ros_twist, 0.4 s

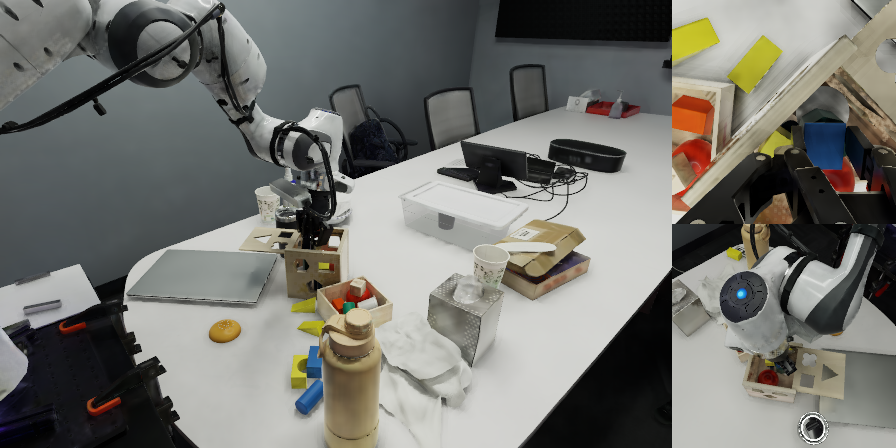R 658 102 118, -18 1 -98, 8 100 -1, 36. Camera 126 -650 646, 57 69 -44, 77 -64 -1

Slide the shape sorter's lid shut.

twist: {linear: {x: -0.008, y: 0.014, z: 0.080}, angular: {x: 0.00, y: 0.00, z: -0.01}}
gripper: {position: 0.037}
